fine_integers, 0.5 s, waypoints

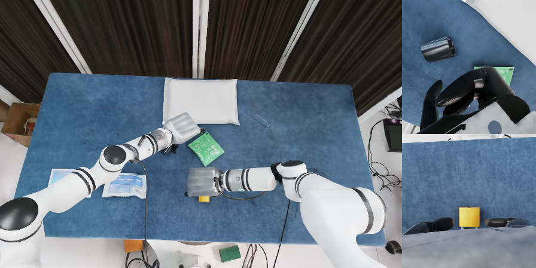R 344 4 48, -32 -8 -94, -1 100 -8, 43, tips -17 92 122, -32 128 142, -33 83 89, -45 83 72, -61 80 64. L 511 70 60, -14 -10 -98, 65 -76 -2, 93, tips 4 74 139, 15 154 145, 23 84 90, 37 81 75, 53 79 68. Camera 199 32 885, 39 -1 -92, 4 -100 3
34406,367,4824,-101,-28117,1178,4260,-1741,9196,12201,-3152,12784,14215,-3263,8315,8870,-4515,8348,7212,-6127,8010,6387,51121,6951,5980,28964,10745,-2614,9285,435,7385,13919,1472,15356,14460,2315,8395,8966,3710,8098,7538,5343,7880,6823

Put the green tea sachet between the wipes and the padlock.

33500,-9238,7348,-2470,-28270,502,6390,-1903,8814,12667,-3143,13448,14318,-3263,8315,8870,-4515,8348,7211,-6127,8010,6387,51133,-268,3432,28905,10918,-2556,9910,433,7434,13892,1480,15305,14470,2315,8395,8966,3709,8099,7537,5343,7880,6823
